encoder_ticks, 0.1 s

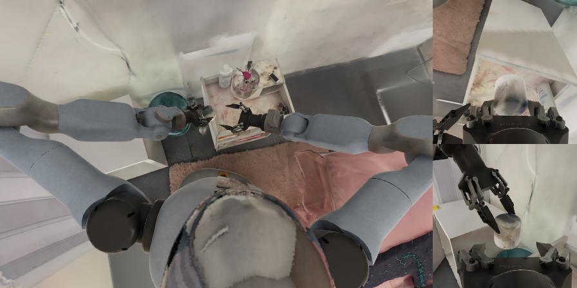R joints -156 -51 74 100 64 24 -7, 378 52 794, 12 90 -43, 99 -13 0, 84. L joints 139 28 -66 -127 96 -8 21, 379 119 795, 45 -45 -77, 71 71 0, 57. Camera 113 36 1684, 16 3 -99, 17 -98 0
269,1473,2886,3180,2778,2326,1967,84,3631,2362,1302,606,3145,1956,2293,57

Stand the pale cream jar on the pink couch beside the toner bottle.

242,1422,2903,3157,2787,2318,1993,85,3631,2363,1302,606,3145,1956,2293,16
